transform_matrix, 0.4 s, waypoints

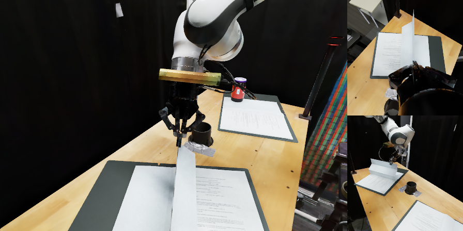R 599 347 166, -23 44 -87, 83 55 6, 2. Camera 358 661 474, 55 -67 -50, -77 -63 -1
matrix: -0.504 0.833 -0.228 0.599 0.708 0.549 0.444 0.347 0.495 0.063 -0.866 0.166; gripper: 0.002

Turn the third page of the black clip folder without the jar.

matrix: -0.496 0.825 -0.269 0.647 0.709 0.564 0.424 0.383 0.501 0.020 -0.865 0.147; gripper: 0.042
